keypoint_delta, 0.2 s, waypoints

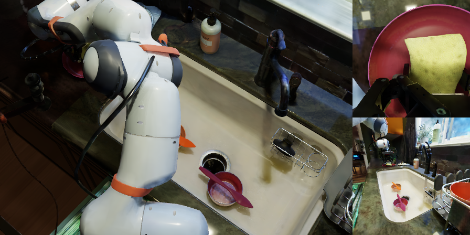R -292 1080 858, 20 98 -8, -68 8 -73, 69. Camera 1098, 0 87 50, 100 0 0

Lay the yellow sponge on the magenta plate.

R500500500513498515487502485
